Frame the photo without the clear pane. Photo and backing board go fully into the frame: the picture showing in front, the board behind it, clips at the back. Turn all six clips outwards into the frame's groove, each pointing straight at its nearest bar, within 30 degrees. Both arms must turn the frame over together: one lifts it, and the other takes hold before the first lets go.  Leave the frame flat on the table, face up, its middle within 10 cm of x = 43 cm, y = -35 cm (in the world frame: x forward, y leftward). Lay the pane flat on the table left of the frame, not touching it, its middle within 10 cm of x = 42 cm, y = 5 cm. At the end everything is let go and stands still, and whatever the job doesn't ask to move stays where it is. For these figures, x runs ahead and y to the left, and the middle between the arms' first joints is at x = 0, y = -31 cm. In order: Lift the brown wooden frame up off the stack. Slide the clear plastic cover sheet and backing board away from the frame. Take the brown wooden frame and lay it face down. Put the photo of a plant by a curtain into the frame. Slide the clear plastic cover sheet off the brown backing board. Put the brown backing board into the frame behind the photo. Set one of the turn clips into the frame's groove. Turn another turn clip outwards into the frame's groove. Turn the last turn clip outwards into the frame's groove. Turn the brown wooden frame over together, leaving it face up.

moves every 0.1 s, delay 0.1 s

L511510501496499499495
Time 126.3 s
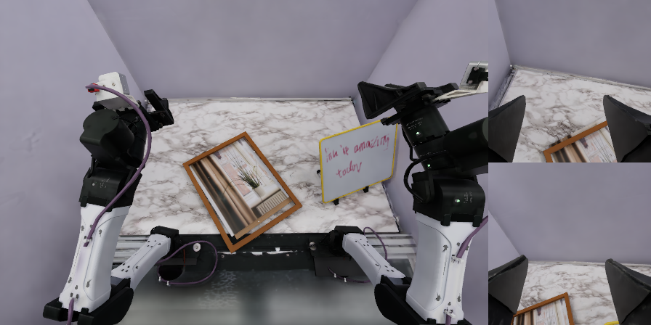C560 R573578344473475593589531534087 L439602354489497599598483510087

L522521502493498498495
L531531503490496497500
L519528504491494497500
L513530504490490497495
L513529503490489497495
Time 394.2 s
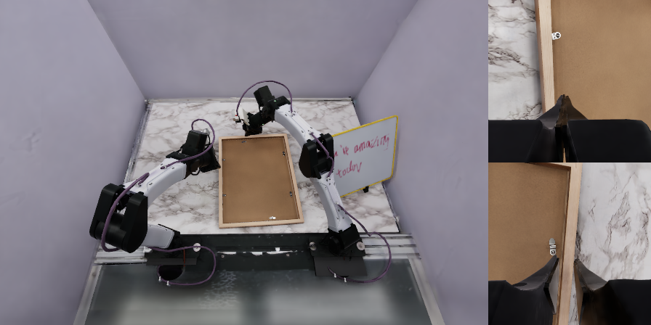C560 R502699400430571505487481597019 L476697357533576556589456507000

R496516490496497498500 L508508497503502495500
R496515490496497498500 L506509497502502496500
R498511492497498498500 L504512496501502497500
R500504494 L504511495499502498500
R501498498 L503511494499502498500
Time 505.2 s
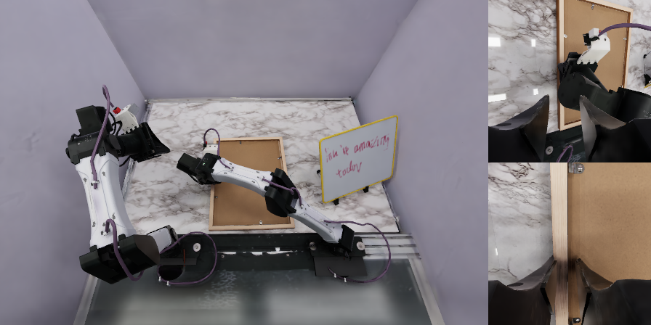C560 R470710350502583555600497501023 L436647345536567565586449505035

R501499501500500500478
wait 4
R501499501500500500514
R501499500500500500509
R500499500500500500509
hold
R502498498
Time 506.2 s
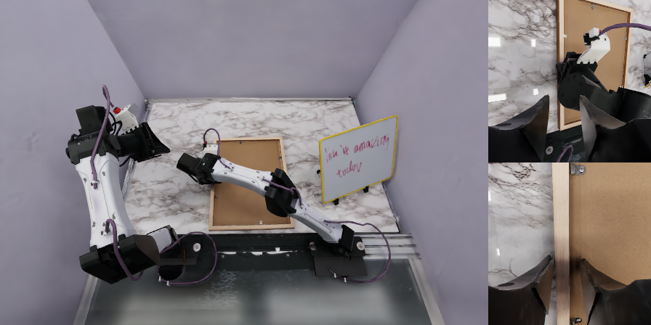C560 R469710350501583555600498501032 L436647345536567565586449505035

R502497498
R502497494
R502497492
R503497490
R503497488
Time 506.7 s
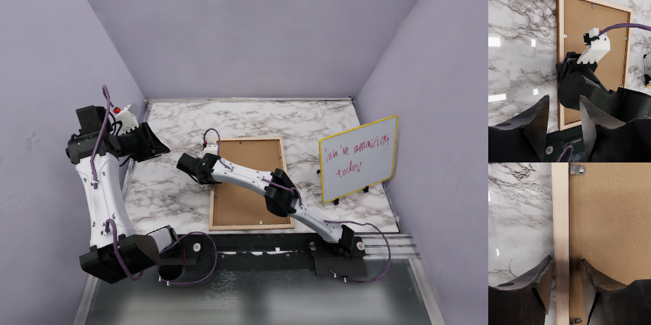C560 R469711350501583556600498501032 L436647345536567565586449505035

R502496485
R501497484
R501496486
R500496488
R500496490
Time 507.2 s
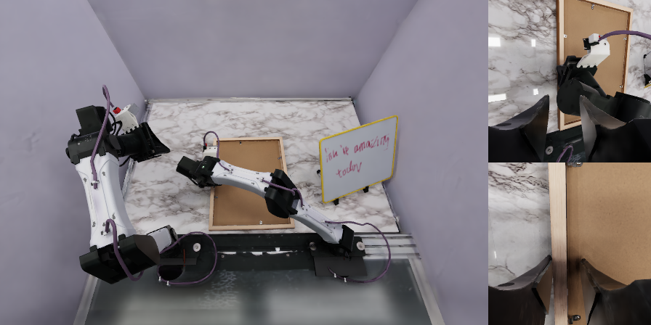C560 R470711348502582557600497501032 L436647345536567565586449505035

R500496490
R500496490
R500496490
R501496491
R501497492
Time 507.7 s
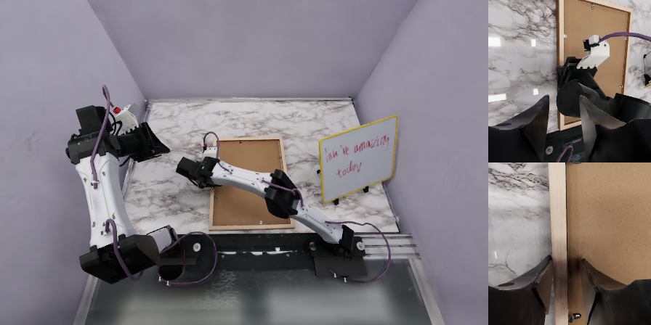C560 R470711347502582557600497501032 L436647345536567565586449505035

R501497495
R501497499
R501497501
R500497502
R500498502
